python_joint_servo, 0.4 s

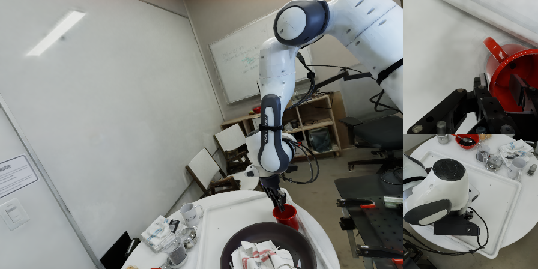R joints -26 27 3 -142 -3 167 -57, 416 -166 85, -3 2 -100, -61 79 4, 34. Camera 301 570 649, 40 -89 -21, -88 -32 -34
arm.servo_j([-0.457, 0.463, 0.055, -2.482, -0.059, 2.922, -0.986])
arm.gripper.move(0.034)

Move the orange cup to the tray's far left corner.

arm.servo_j([-0.432, 0.499, 0.029, -2.479, -0.074, 2.990, -0.971])
